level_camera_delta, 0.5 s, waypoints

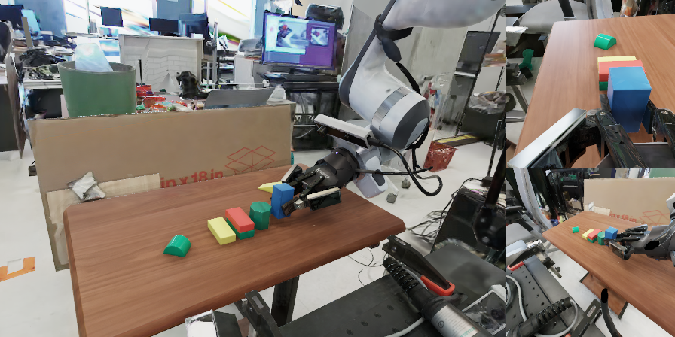R 79 296 524, -80 37 -47, -50 4 87, 29. Camera 339, 3 40 92, 100 -8 0

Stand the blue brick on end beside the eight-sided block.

R496514508504502500472
